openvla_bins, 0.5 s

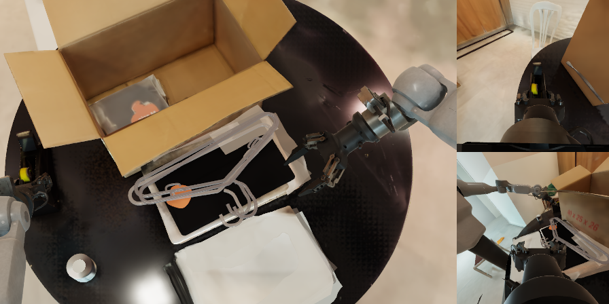R 137 56 1137, -75 58 32, -26 -70 66, 88. L -474 62 1311, -15 -28 95, 97 -22 9, 61. Camera 1294, 0 -38 -93

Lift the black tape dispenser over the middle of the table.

128 128 128 128 128 128 255 140 129 78 128 128 132 56
